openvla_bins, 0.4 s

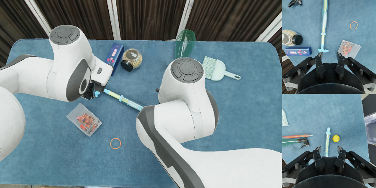R 91 65 709, -1 36 93, -36 87 -34, 60. L -178 -21 750, -1 36 93, -35 87 -34, 52. Camera 844, 1 -36 -93

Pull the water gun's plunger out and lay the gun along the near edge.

112 123 152 128 131 135 180 135 120 154 128 131 136 156
